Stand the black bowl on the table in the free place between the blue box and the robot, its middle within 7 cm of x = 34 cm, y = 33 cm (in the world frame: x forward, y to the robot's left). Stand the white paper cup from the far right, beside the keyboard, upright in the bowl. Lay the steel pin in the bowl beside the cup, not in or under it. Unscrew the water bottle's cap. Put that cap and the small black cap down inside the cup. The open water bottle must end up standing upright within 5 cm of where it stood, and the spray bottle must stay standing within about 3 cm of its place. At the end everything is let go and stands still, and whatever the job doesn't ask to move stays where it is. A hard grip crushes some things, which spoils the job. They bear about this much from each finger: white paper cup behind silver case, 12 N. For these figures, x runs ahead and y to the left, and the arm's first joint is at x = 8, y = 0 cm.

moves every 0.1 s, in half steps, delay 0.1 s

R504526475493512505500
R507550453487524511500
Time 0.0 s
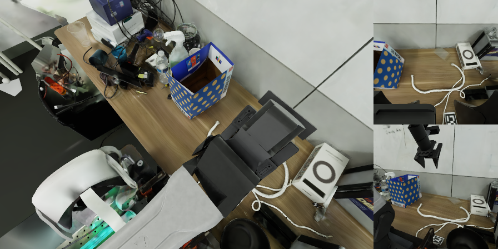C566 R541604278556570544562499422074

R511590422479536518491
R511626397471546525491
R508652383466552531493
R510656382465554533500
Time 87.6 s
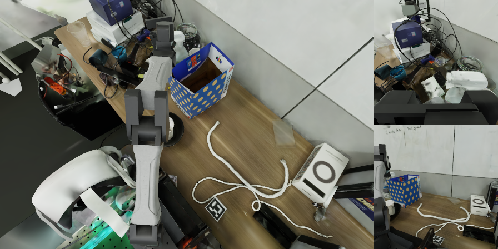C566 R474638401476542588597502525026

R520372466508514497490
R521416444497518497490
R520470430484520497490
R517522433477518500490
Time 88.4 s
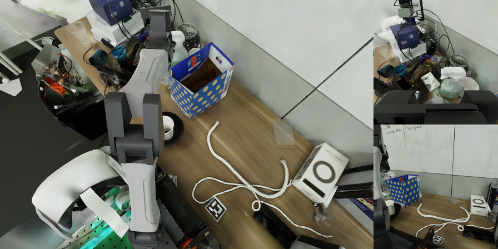C566 R477625387486548587599500516026

R503488497499506503490
R501488497
R501488497
R502488499
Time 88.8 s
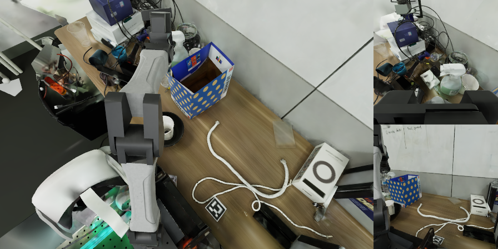C566 R478626386487549586599500515026

R500488500
R501490502
R499492503
R499494503
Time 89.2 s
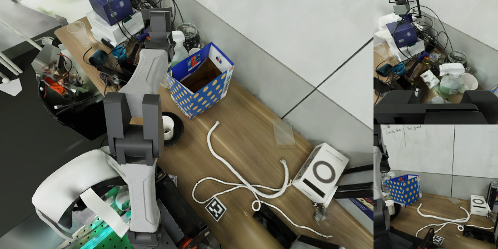C566 R478625386488549586599501513026

R499494503
R499494503
R499494503
R499494503
R499494503
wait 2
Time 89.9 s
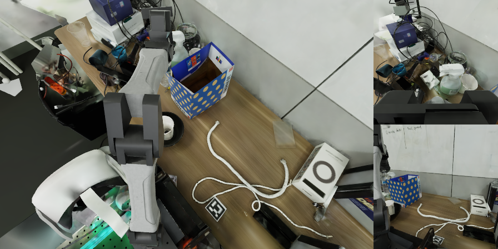C566 R478624386488549586599501513026

hold
hold
R505502515506518498490
R512500530510536499490
R504510541515546499490
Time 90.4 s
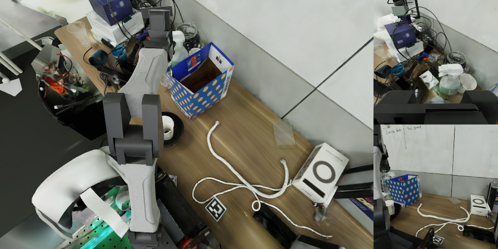C566 R479624386492549587600500510026

R497518552516550499490
R492534558516550499490
R492560558511548501490
R496584550504544501490
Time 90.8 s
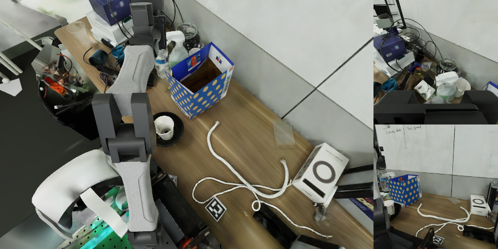C566 R475618392510541591599499489026

R501594544503542501490
R506594536500538500490
R507590532500534500490
R508594523498530501490
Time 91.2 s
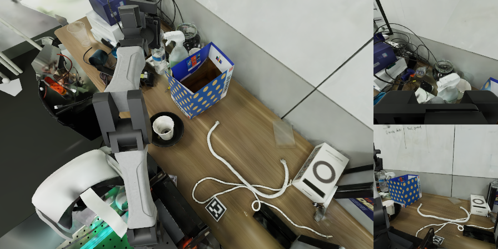C566 R472622399526536589596500472026

R509604514494526500490
R510616505489524499490
R510622503487522500490
R507618502487518500490
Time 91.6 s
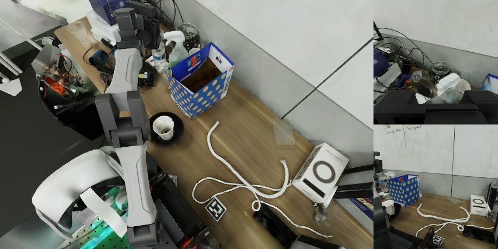C566 R472626402537533587592502461026

R503614503489516499490
R501606504489510499490
R501602504491508499490
R503602501489504499490
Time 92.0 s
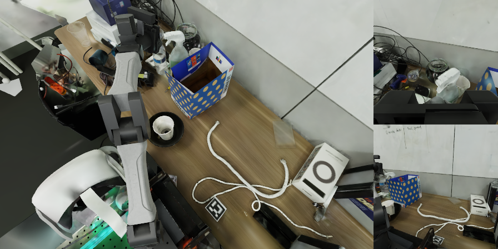C566 R472632403542533585589502455026

R504602499489504499490
R504598499489502499490
R504598499489502499490
R504594499491502499490
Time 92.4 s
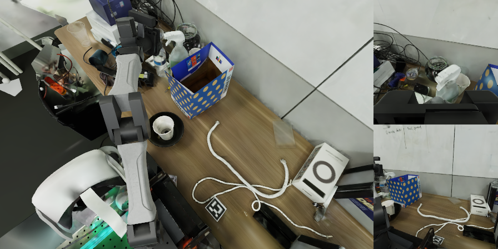C566 R472635403543534584589501454026

R504594499491502499490
R504592499491502499490
R504592499491502499490
R501592497491502499531
R501592497491502499530
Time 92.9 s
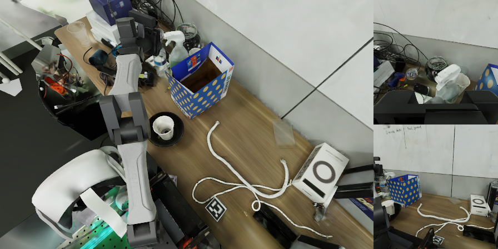C566 R472635404543534584589501454026

R502588495489502499529
R502572493489500499508
R501542496492500501500
R500506500
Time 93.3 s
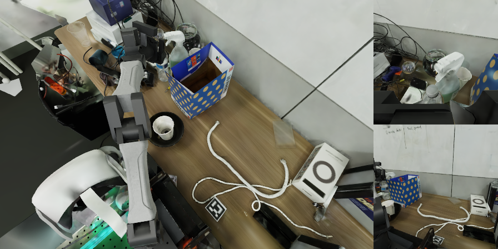C566 R472647403544537582588498453057

R499484503
R499478504
R499474504
R499472504
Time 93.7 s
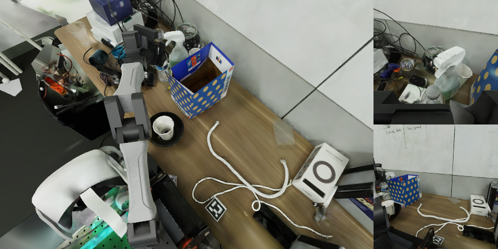C566 R472649403544538581588498453056

R501476502
R501486497
R501490496
R501490496
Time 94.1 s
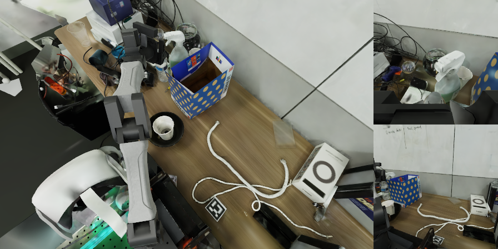C566 R472647403544537582588500453056

R501492496
R501492496
R501492496
R501490497
R499488498
R500486500
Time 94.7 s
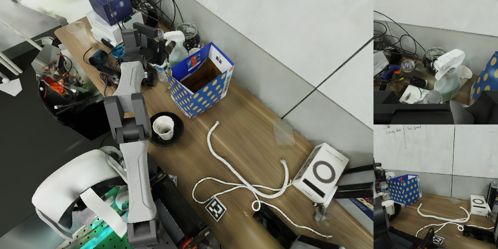C566 R472648403544538581588498453056

R501484502
R499482504
R499482504
R499482504
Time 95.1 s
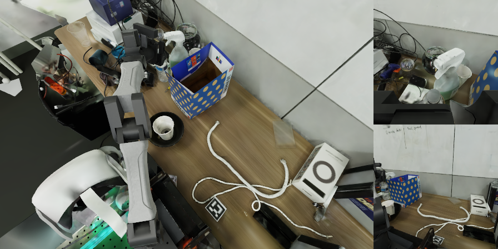C566 R472648402544539581588498453056

R499484504
R499486503
R501488502
R499490503
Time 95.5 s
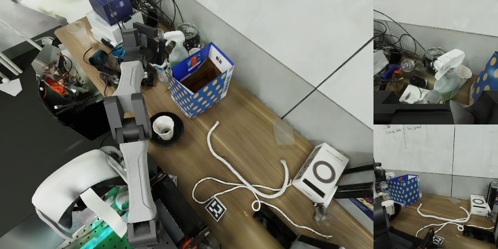C566 R472647403544539581588498453056

R499490503
R499494503
hold
hold
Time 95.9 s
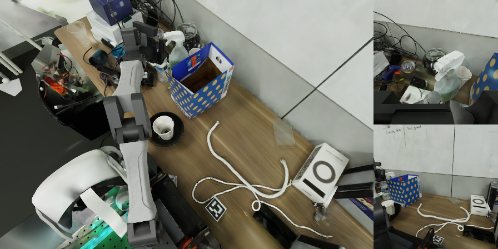C566 R472646403544538581588499453056

hold
R501490508509500497500
R501480516517500494500
R503486520518500492500
R504496518516500490500
R506514511509502490500
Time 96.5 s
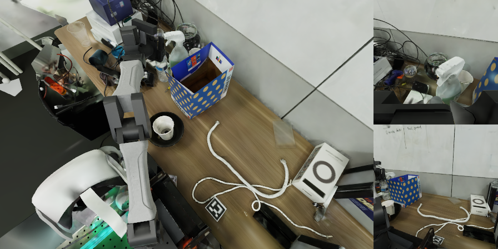C566 R472642405543532584589501454056

R506530506505502490500
R507540502501504491500
R506546500497504492500
R508552497495504493500
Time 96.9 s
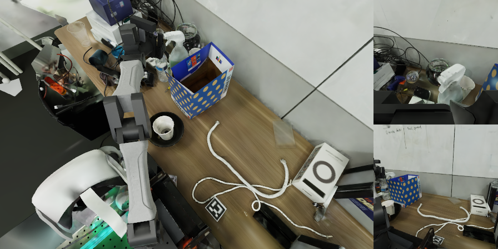C566 R472639407543527586589503455056

R508552497495504493500
R508552497495504493500
R507554495495504493500
R507554495495504493500
R507556495494504494500
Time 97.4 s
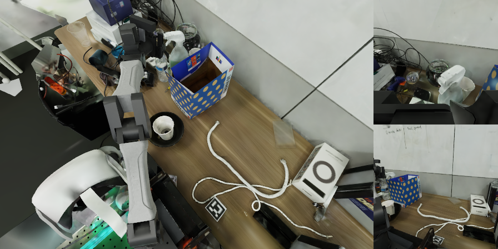C566 R472638408543526586589503455056

R504560494492504494500
R502558493490502497500
R499544492491500499500
R496516495
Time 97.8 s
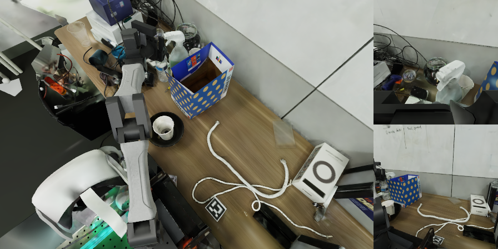C566 R473645407545527585588499453056

R496492501
R497486503
R497486503
R499486503
R499486503
R499486503
R499488503
R499488503
R499488503
R499488503
R499488503
R499490503
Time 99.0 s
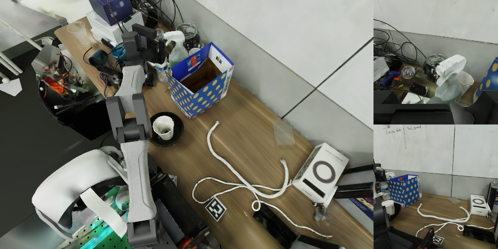C566 R473647406545528585588499453056

R498492501
hold
hold
hold
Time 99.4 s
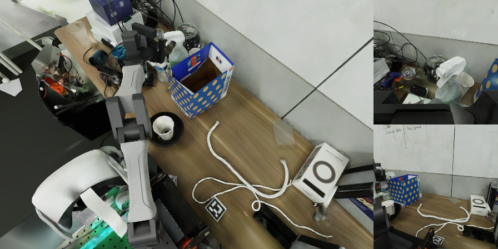C566 R473646407545527585588499453056

R499498498500500500460
R499498498500500500460
R499498498500500500460
R499498498500500500474
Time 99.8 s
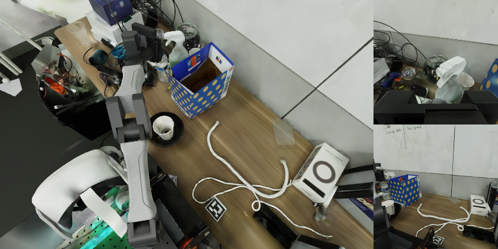C566 R473646407545527585588499453026

R499500498500500500475
R500500500500500500475
R499554479485498499490
R499608460472496497490
R500656439456496496490
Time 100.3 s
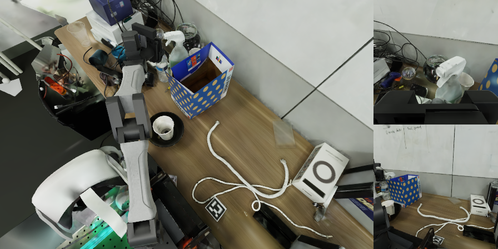C566 R473646406545527585588499453026

R502706419445494494490
R503742399432492494490
R504776378419490492490
R502778379418474495490
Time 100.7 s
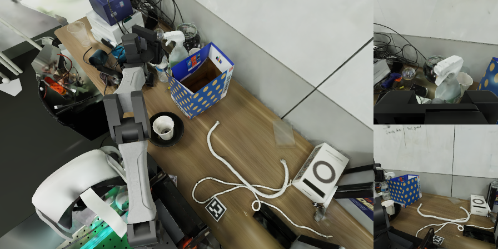C566 R473646405545525586588501453026

R502782377415460498490
R500780379414448502490
R499788380410442504490
R496790379411438505490
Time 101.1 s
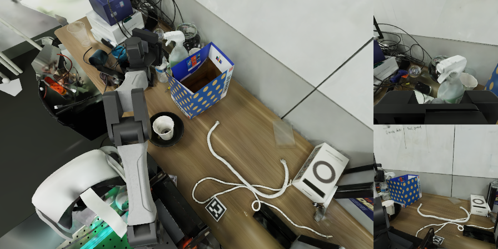C566 R472645403532524592594502466026

R493792375411438505490
R488792373410438508490
R488792373410438508490
R488790373410440510490
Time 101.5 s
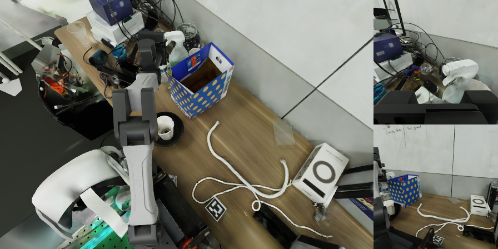C566 R472645404507524597600501493026

R490788372411440512490
R488784375414442513490
R488780379414442515490
R488774386416444514490
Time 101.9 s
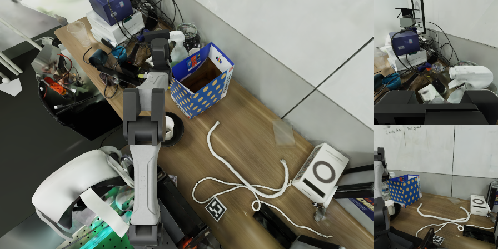C566 R472645404480524595598500520026

R487770388416444514490
R488720415432458511490
R492670439445472506490
R493622462459484504490
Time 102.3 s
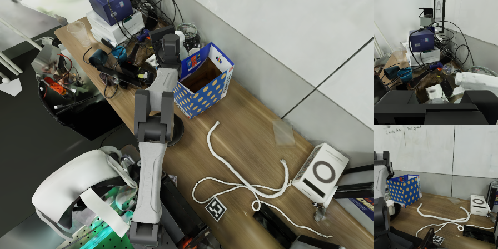C566 R471646405458525587590500544026

R495574487475490502490
R501524502492492501490
R501474516506492500490
R503460509504494501490
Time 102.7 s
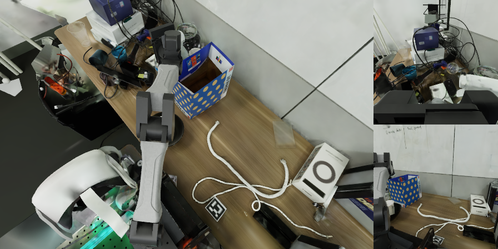C566 R469644405453528584587502548026

R506464500497496499490
R508480487489498499490
R511474482487500500490
R516434486495504498490
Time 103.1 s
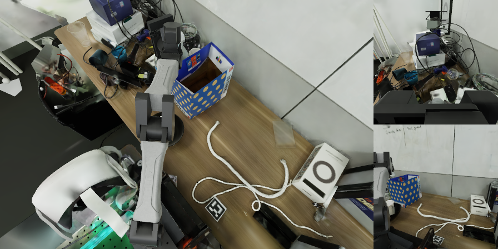C566 R469638405451528583587503550026

R521388493507508495490
R527368493510516492490
R535366490512526492490
R540410474499536490490
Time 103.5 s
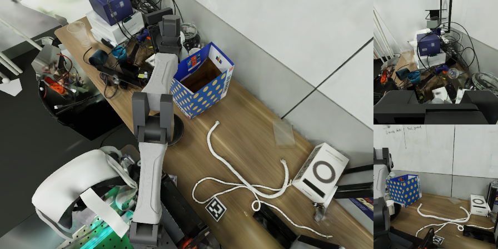C566 R469628403453529583588503548026

R543466458484544491490
R535514448471548491490
R526544440464548493490
R513548445464540493490
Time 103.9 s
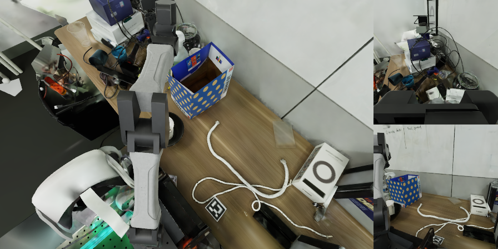C566 R473618397470534589595500532026

R508538451471534495490
R515520469482524496490
R519508481489518498490
R522500490495514498490
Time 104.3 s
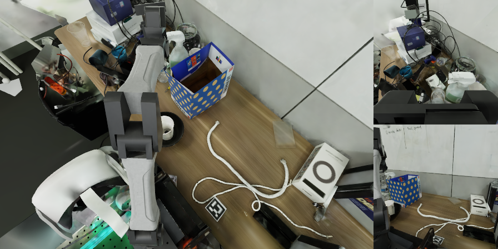C566 R472623390481547586598501521026

R521498493497512497490
R517496494497510499490
R515496495497508499490
R511496496
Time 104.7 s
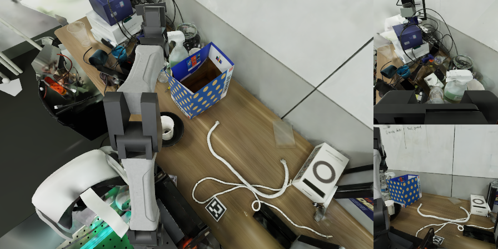C566 R473623390484548586598501518026

R509498497
R506500498
hold
hold
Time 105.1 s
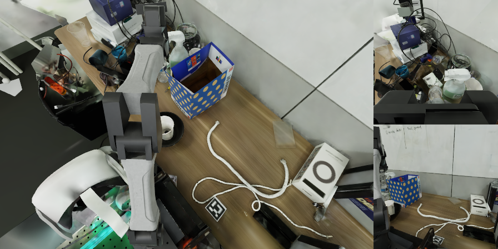C566 R474623389486549586599501516026

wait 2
R495490466493498498490
R489478432483498495490
R483480396472498493490
R476484381468496492490
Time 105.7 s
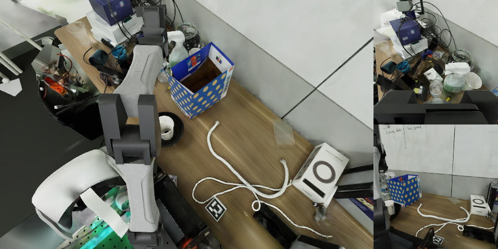C566 R474623382486554583599502515026

R466504372463494492490
R462530367458490489490
R473554372456490488490
R486564376457490487490
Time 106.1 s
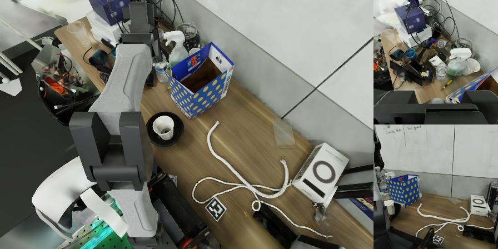C566 R469618363486566574599502517026

R508574383460492488490
R523578388462494488490
R534580395464494489490
R537582398464494489490
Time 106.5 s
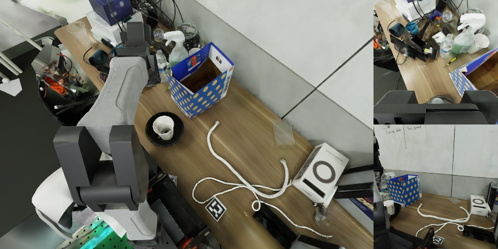C566 R468629344487581557598502519026

R544582402466496488490
R546580408469496490490
R538566421474496492490
R533556436478498493490
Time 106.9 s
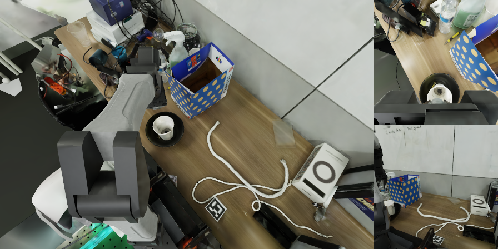C566 R474641326491591541598502519026

R520532467488496496490
R513514489495496498490
R508504504
R506502506
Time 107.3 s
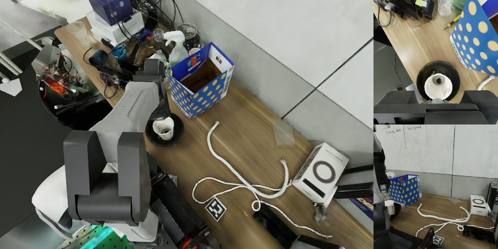C566 R476646319492594533598502518026

R506502506
R506502506
R505502507
R502502506
